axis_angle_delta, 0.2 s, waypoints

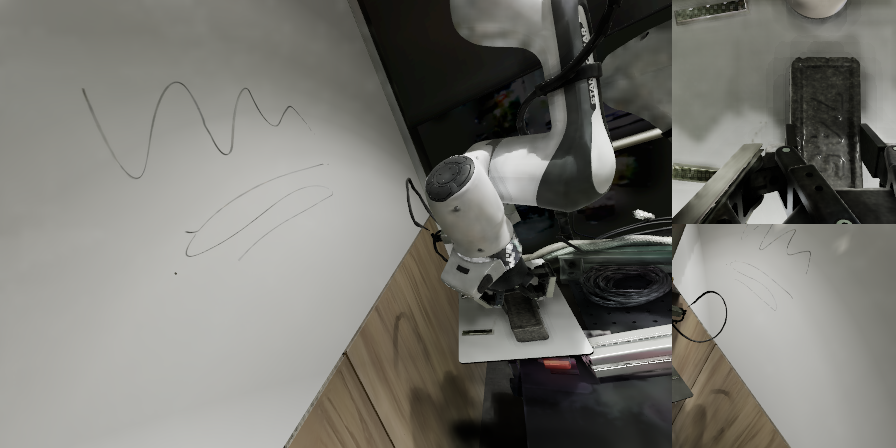R 310 76 72, -1 -41 -91, -99 -12 6, 48. Camera 225 594 462, 60 -78 -18, -76 -49 -43

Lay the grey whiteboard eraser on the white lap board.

position: 0.6 -0.4 -0.5; rotation: -0.26 -0.81 0.53 0.8; gripper: 7.0
